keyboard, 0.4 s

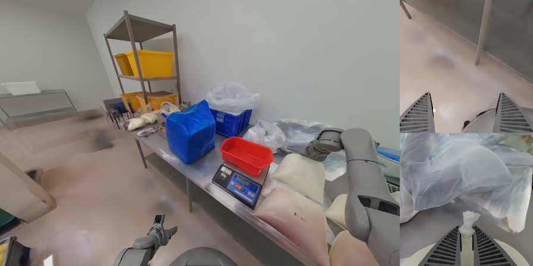R 684 509 545, 43 77 48, 74 1 -68, 21. L -205 848 297, 0 86 51, 100 1 -1, 119. Base. Camera 623, 0 50 86, 100 0 0

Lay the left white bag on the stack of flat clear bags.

R> d5 f5 w4 k2 j2 x21 B 0 0 0.2
